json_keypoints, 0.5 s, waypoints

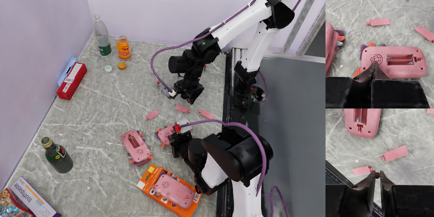R 216 -141 82, 13 33 -94, 79 -60 -10, 10. L 268 6 39, 66 -72 -21, -74 -67 0, 0. Camera 216 461 850, 10 -58 -81, -98 -19 1
{"right": {"points": [200.9, -180.2, 194.7, 204.6, -132.2, 83.7, 227.9, -150.1, 80.7]}, "left": {"points": [189.3, 92.4, 64.5, 260.8, -1.1, 39.4, 275.6, 12.3, 39.4]}}

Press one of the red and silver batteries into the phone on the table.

{"right": {"points": [266.1, -53.3, 196.5, 236.4, -49.9, 79.8, 250.1, -64.3, 77.6]}, "left": {"points": [184.2, 95.8, 59.7, 255.9, 3.5, 30.6, 270.6, 17.0, 30.5]}}
